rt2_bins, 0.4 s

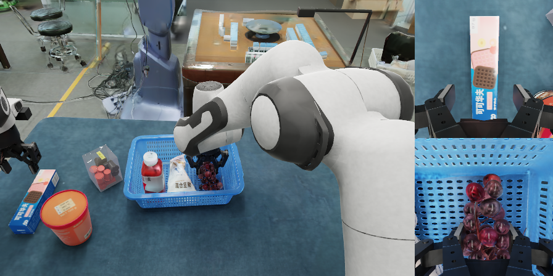R 589 13 32, 0 0 -100, 11 -99 0, 43. L 451 525 154, -1 0 -100, 4 -100 0, 66. Camera -86 -12 771, 75 3 -66, 5 -100 2

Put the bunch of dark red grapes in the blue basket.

0 128 128 125 128 128 128 228 128 128 128 128 128 128 56
